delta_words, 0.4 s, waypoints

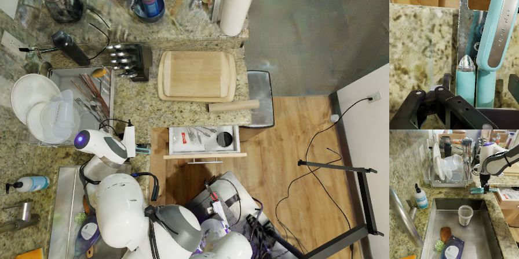R -333 943 100, 15 99 0, 10 -2 -100, 74. Camera 1123, 0 98 22, 100 0 0

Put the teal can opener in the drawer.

R left 1 down 8 away 4 tipaway 1 tipleft 1 close 1
